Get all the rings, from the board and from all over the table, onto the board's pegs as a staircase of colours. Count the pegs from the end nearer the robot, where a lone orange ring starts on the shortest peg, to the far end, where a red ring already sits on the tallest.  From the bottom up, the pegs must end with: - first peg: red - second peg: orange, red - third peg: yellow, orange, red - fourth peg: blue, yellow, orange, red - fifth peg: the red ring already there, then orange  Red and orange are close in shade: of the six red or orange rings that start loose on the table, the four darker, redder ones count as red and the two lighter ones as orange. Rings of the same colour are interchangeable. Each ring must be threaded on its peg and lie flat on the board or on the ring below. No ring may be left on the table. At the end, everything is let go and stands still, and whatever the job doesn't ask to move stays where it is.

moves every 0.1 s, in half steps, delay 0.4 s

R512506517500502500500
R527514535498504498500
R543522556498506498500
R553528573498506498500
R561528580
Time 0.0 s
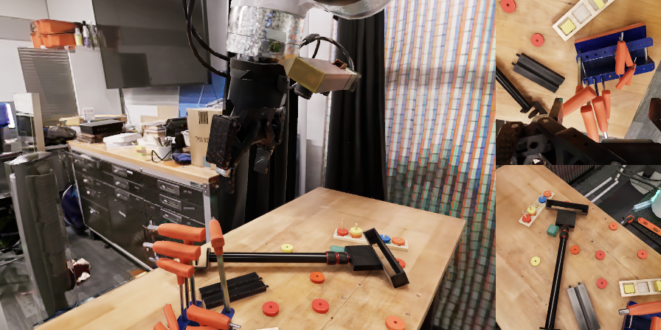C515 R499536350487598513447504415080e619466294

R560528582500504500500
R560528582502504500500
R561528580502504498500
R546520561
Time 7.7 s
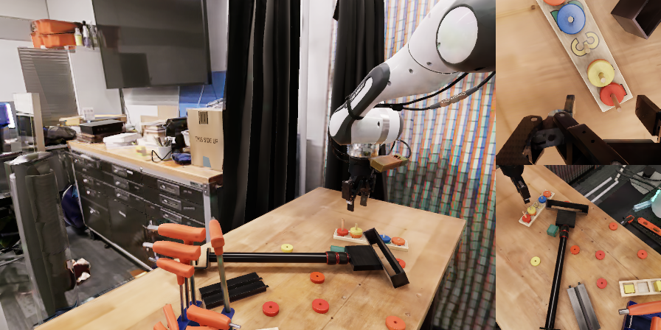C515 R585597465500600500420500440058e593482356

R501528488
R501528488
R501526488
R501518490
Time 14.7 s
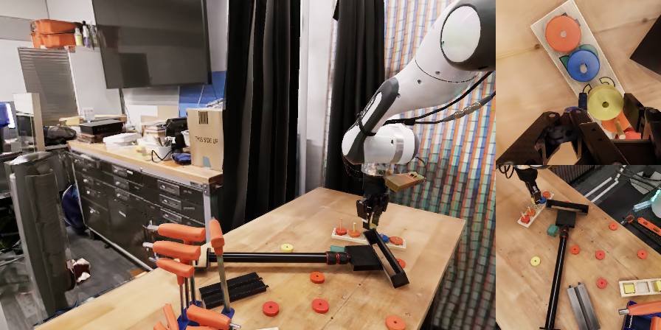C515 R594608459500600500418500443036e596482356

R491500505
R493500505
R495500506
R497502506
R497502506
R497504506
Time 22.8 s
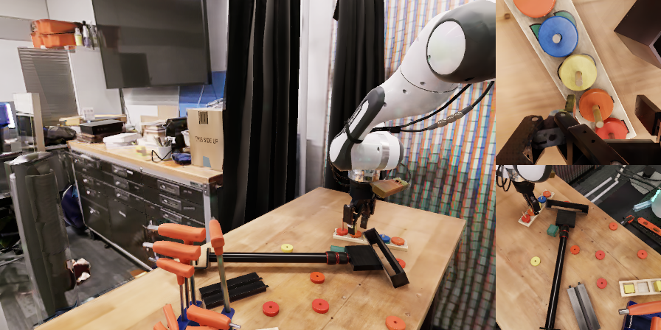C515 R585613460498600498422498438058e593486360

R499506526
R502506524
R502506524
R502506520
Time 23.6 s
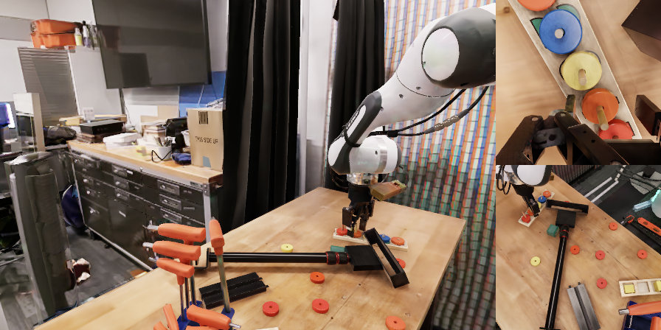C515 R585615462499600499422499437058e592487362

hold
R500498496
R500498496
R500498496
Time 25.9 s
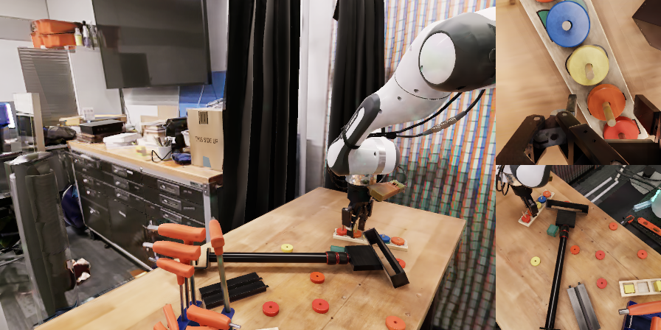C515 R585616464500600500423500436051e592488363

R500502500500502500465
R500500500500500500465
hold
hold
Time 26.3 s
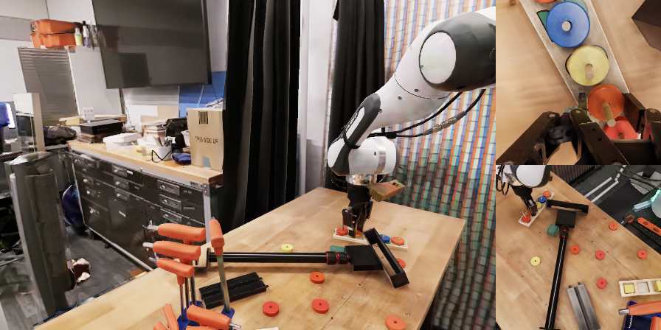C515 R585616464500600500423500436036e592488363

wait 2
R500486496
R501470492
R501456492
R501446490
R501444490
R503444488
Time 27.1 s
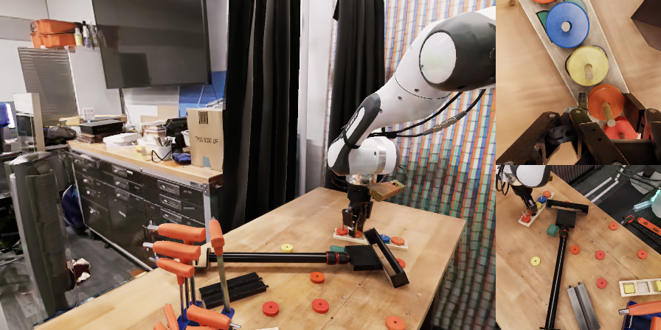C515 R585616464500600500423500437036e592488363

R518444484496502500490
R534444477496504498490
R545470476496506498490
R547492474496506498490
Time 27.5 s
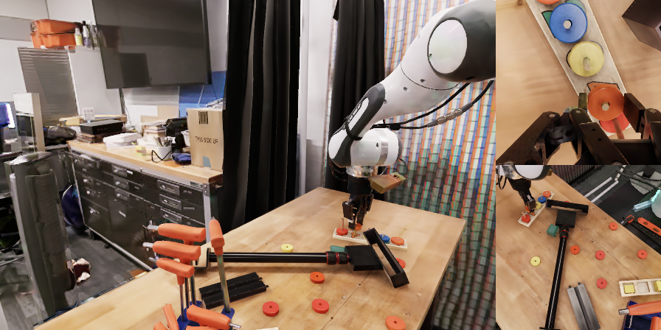C515 R584609464499600502423501436036e593485359

R540510478496504500490
R532518481
R525516488
R517516496
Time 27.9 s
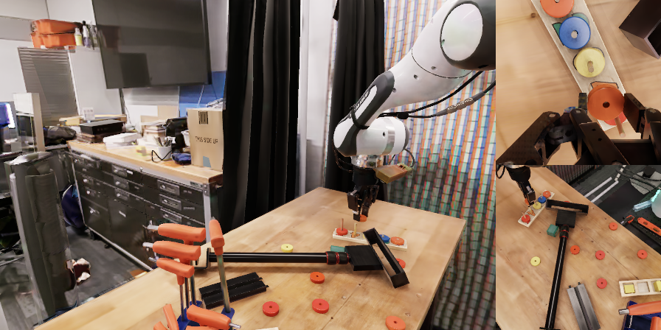C515 R588602462500600502422501438036e595482356

R510516501
R506518505502498500490
R503520506
R503520508
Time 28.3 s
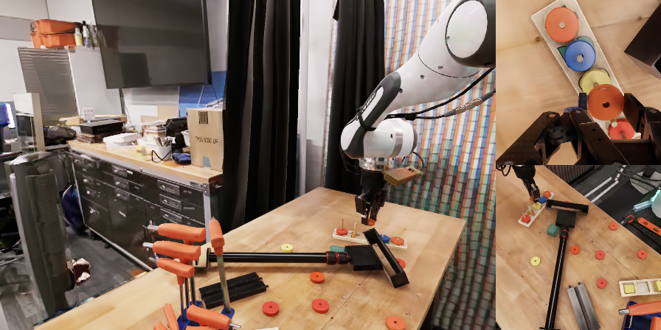C515 R593604459500600499420500440036e597481355

R501516510
R501514510
R501512512
R499510512
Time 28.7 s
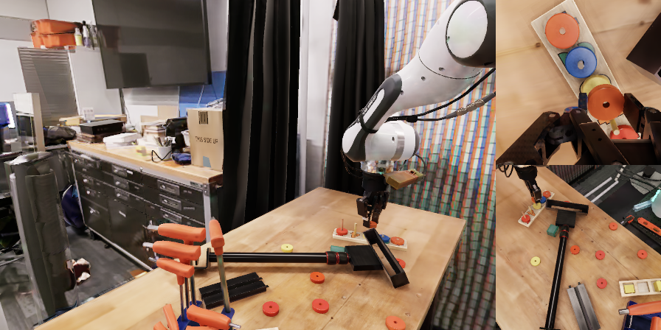C515 R594606458500600499420500440036e597481355

R499510512
R499510512
R499508510
R499506510
R499502508
R499498508
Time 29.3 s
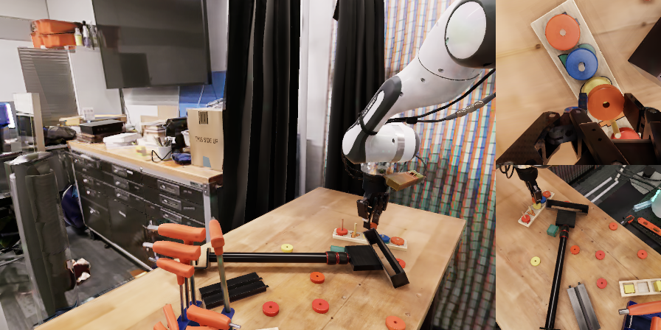C515 R594607458500600500420500440036e597481356

R501498506
R502498504
hold
hold
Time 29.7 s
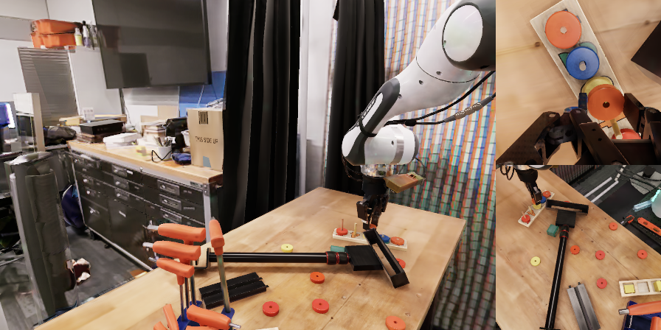C515 R594608459500600500420500440036e596482357

hold
hold
hold
hold
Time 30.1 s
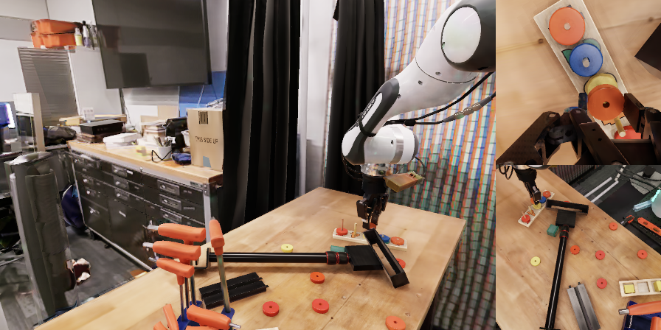C515 R594608460500600501420500440036e596482357

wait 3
R498500498
R496500498
R498502500
R498502500
R500504500
R500504500
R500504500
hold
R500504502
R498502502
R500502502
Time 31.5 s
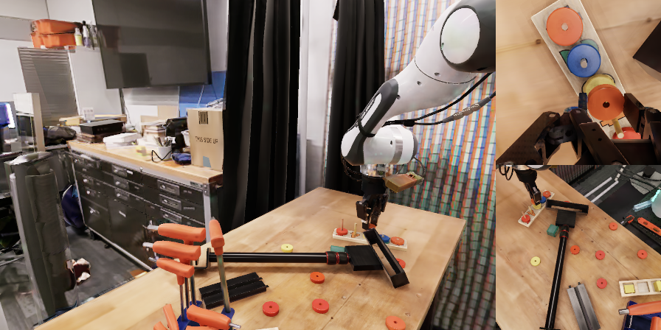C515 R594608459500600500420500439036e596482357

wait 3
R500502502
R500502500
hold
hold
R498502502
R498504502
R498504502
R498502504
R498500502
R500500502
hold
R500500500
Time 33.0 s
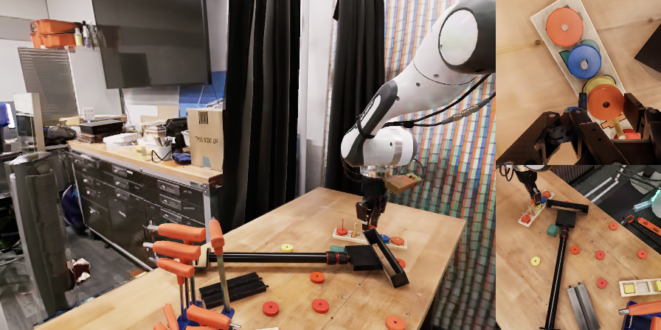C515 R594609459500600500420500440036e596483358

R500502500
hold
R498504500
R500506500
R500506498
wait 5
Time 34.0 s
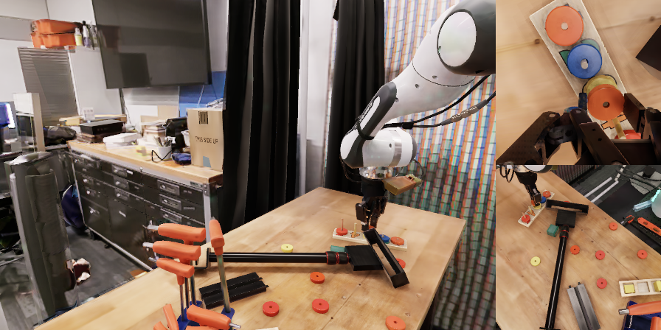C515 R593610460500600500420500440036e596483358

R500504498
R500510498
R500514498
R500518498
R502520498
R502514498
R502508498
hold
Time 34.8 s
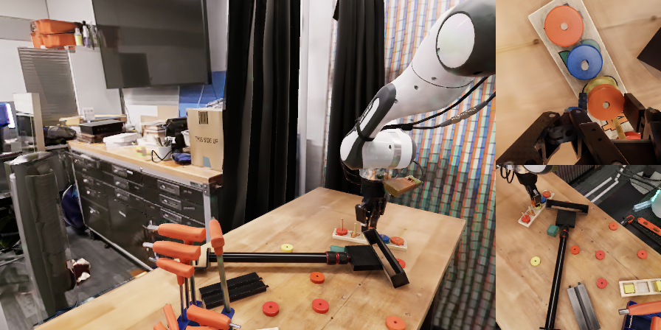C515 R593612460500600500420500440036e595484359

hold
hold
R500500498500498500522
R500500498500498500522
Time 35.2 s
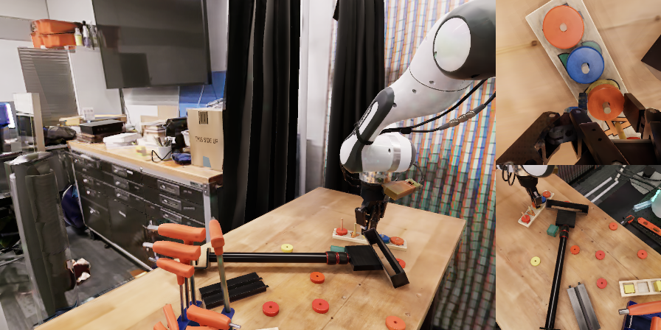C515 R593614460500600500420500440036e595484360

R500498498500500500522
R500498498500500500516
R500486498500500500507
R500474498
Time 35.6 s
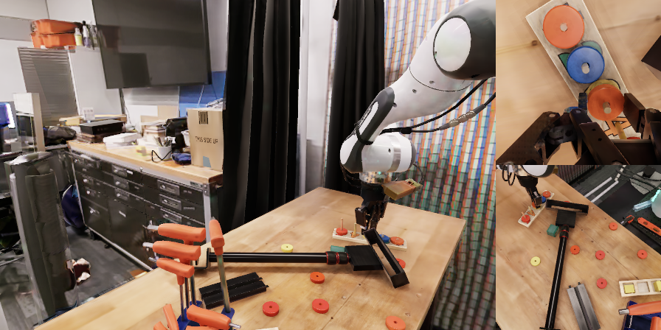C515 R593614460500600500420500440039e595484360

R500462496
R500452496
R503448492498494500500
R505446488496488498500
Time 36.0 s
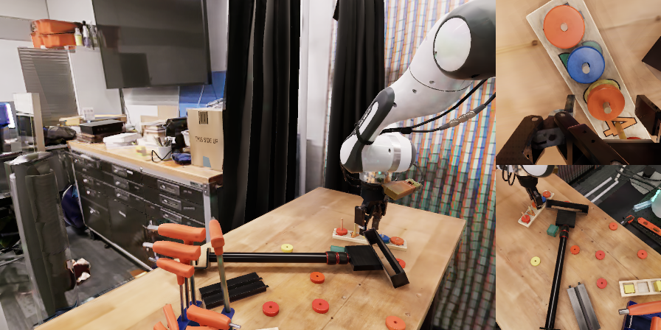C515 R593614460500600500420500440058e595484359

R511446485494476497500
R516448483494466495500
R526454482496458496500
R530458481496454496500
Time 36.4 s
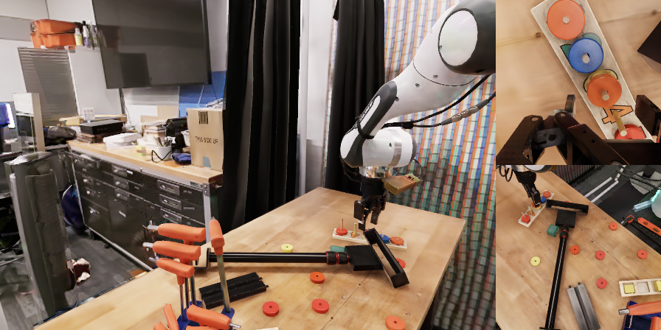C515 R593610461499600502421500439058e596483358

R537470475496452498500
R539480470494450497500
R539494468494448495500
R537504467494448495500
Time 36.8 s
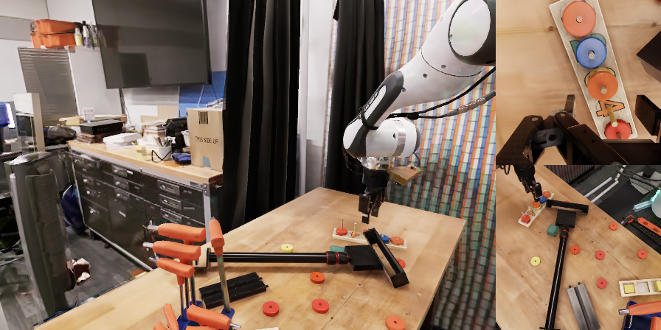C515 R594603460499600502430501428058e598480355

R529516471496450496500
R522522476496450498500
R516528481498456496500
R511532489500460496500
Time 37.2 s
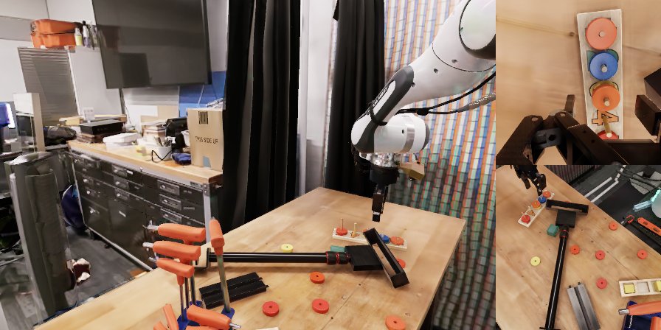C515 R600601459499600502453501412058e601479354

R509538495500472496500
R506542497500484496500
R506532499500492496500
R506530501
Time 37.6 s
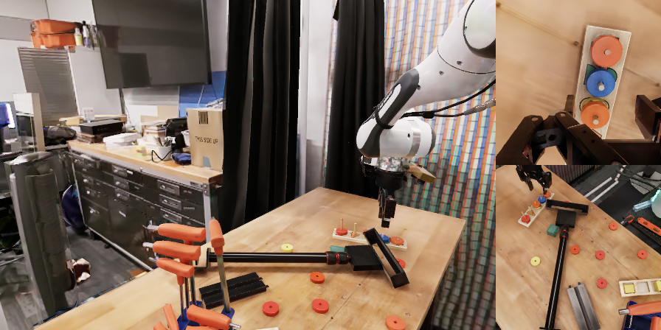C515 R603605456498600500475499403058e602479354

R506524501
R506522501
R506518501
R504518500
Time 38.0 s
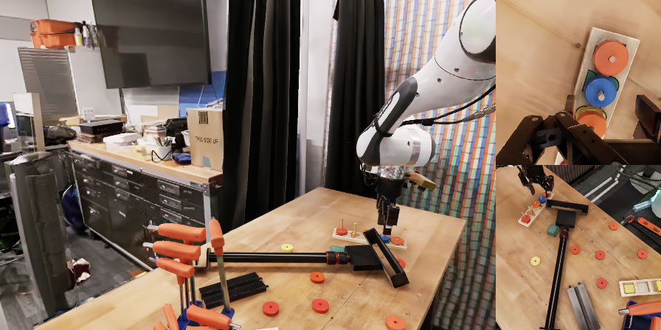C515 R603609455499600500484500401058e602480356

R504520500
R502522500
R502520500
R502514500
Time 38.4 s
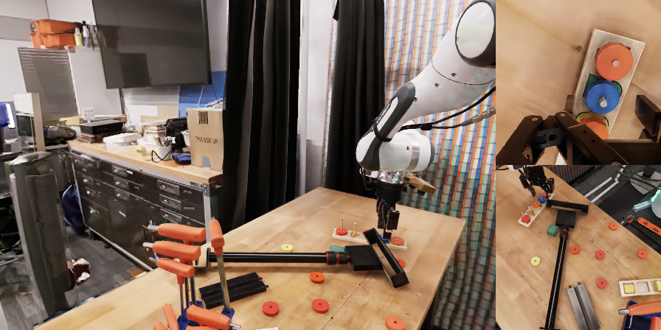C515 R603613455499600500484500401058e602481357

R504508500
R504504502
hold
hold
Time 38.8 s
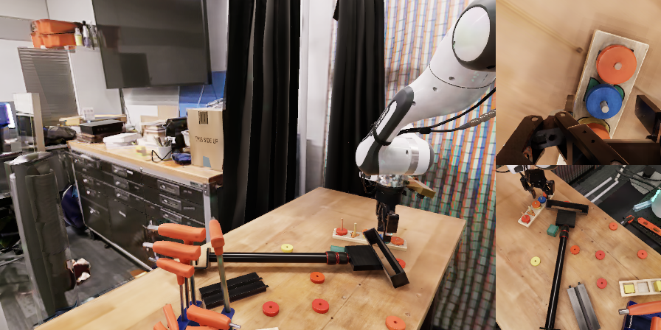C515 R603615455499600500485500401058e602483359

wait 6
R500500500500500500460
R500500500500500500460
R500500500500500500460
R500500500500500500460
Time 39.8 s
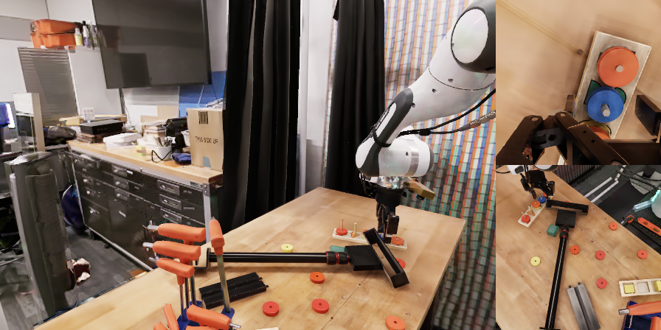C515 R603616455500600500485500401058e602483359

R500500500500500500464
R500500500500500500465
R500500500500500500465
R500500500500500500465
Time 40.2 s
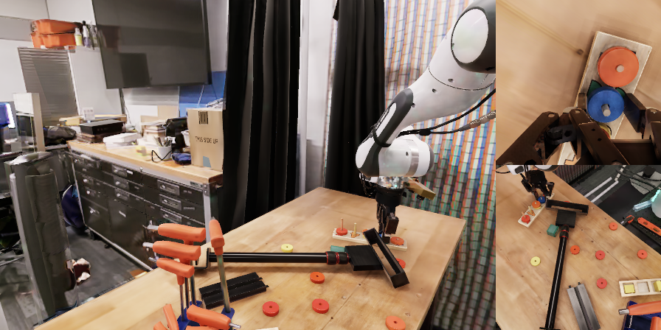C515 R603616455500600500485500401036e602483359

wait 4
R500486496
R501474492
R501460492
R501448492
R497434490498510500490
R493424487496518500490
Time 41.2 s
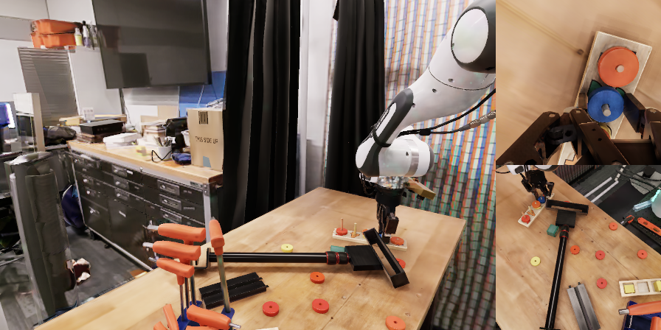C515 R604616456500600500485500401036e602483359

R470424495496532500490
R451426505496540500490
R430448513496544500490
R426468517494544499490
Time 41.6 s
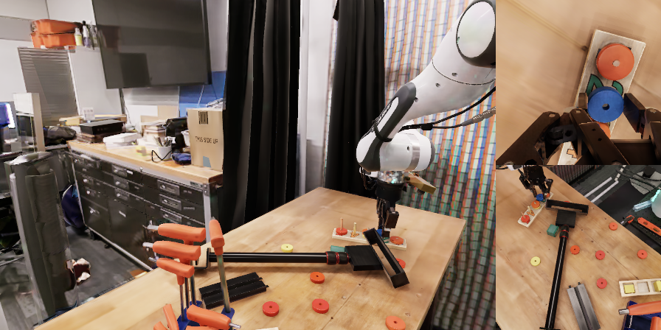C515 R603611457500600502484502401036e602481357

R438484514494538497490
R452498515494532497490
R466508517494528497490
R474510518494524497490
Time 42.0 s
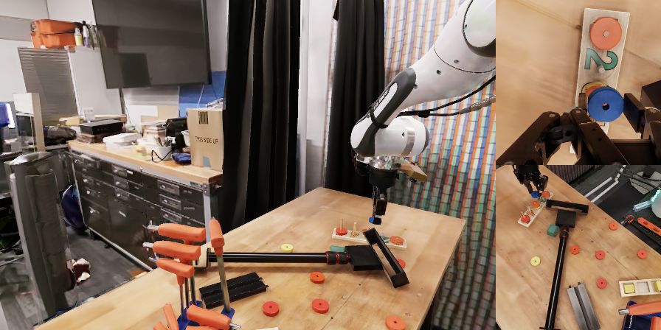C515 R596602459499600502468502405036e601479354

R476510516494522497490
R479506514494518497490
R481504508496516500490
R487506505496514500490
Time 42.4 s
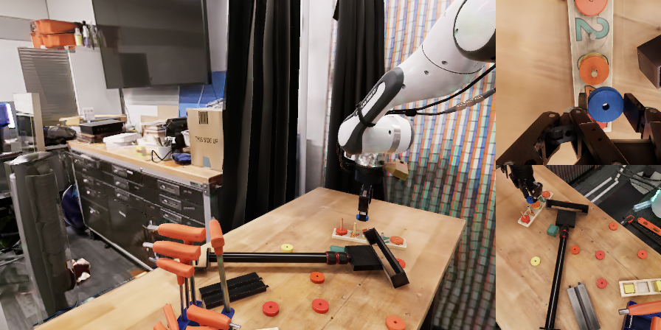C515 R589601461499600502456502410036e599480355

R490510501496512500490
R492512501496512500490
R492512501496510500490
R492508501496510500490
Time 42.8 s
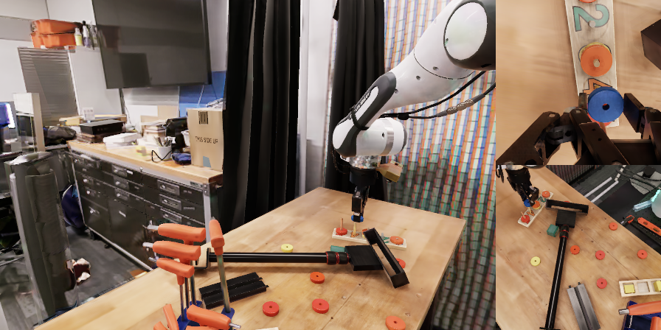C515 R586603463500600502449501414036e597482357

R492504501498508500490
R492500501498508500490
R492498501498506500490
R492496501498506500490
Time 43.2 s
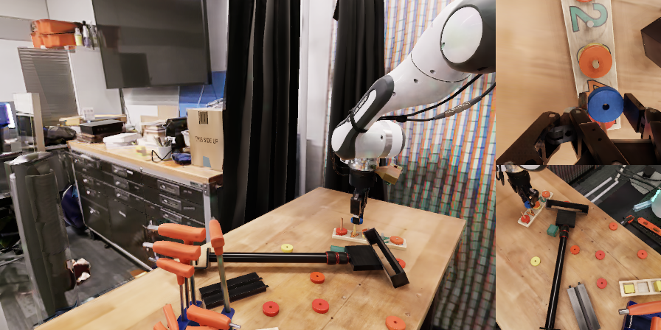C515 R586605463500600501447501415036e597483358

R494496501498506500490
R494498501
R494500497
R498500498
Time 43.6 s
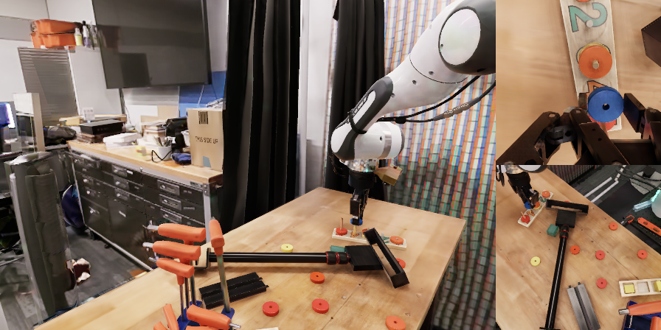C515 R585605463500600501446501416036e596484359

hold
hold
hold
hold
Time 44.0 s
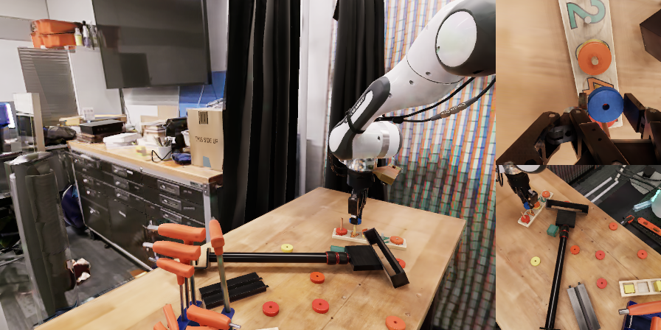C515 R584605464501600500445501417036e595484359

hold
hold
R500500502
R500498504
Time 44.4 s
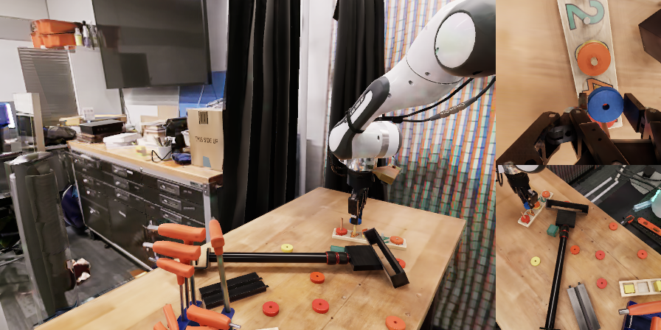C515 R585605464501600500444500417036e595484359

R500500504
R502502502
R502504502
R502506502
R502506502
R502506502
R502504502
R502504502
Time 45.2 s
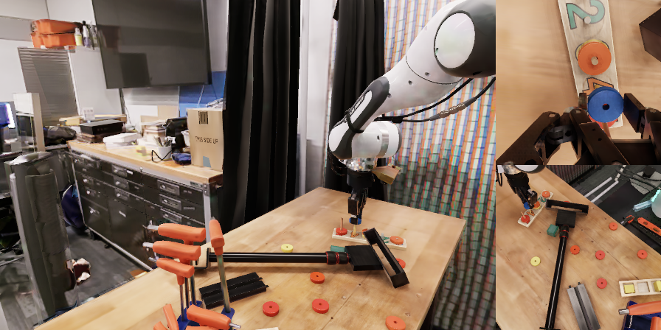C515 R585605464501600500444500417036e595484359

R500502504
hold
R500502504
R500502504
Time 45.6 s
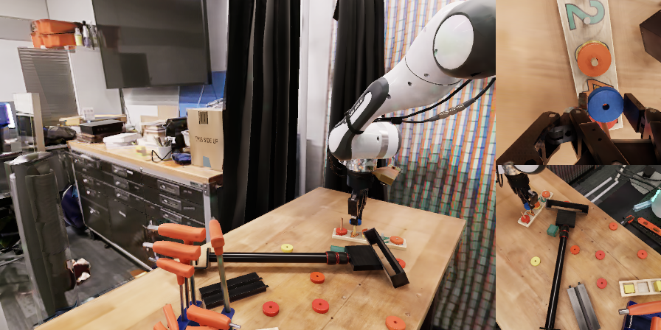C515 R585606464501600499444500417036e595484359

R502502502
hold
hold
R500502500
hold
hold
R496502500
hold
R498502500
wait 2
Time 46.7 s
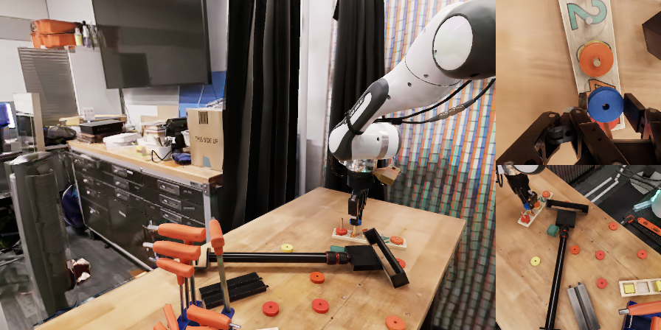C515 R585606464501600500444500417036e595485360

R502502500
R502502498
R504502498
R502502498
R500504498
R498504498
R498506498
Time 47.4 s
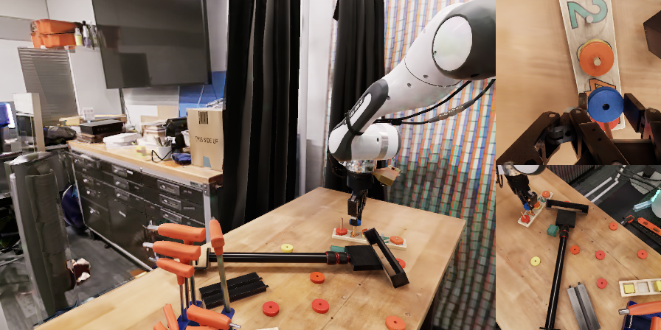C515 R585607464501600500444500417036e595485360

R500504498
hold
hold
hold
hold
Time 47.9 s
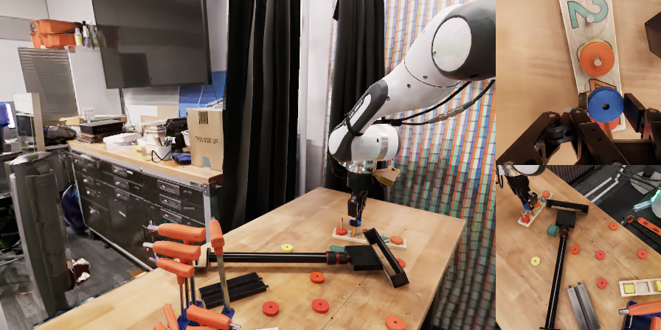C515 R585607464500600500444500417036e595485360

R500512496
R503522494
R503522494
R503526494
R503524494
R501522494
R500518496
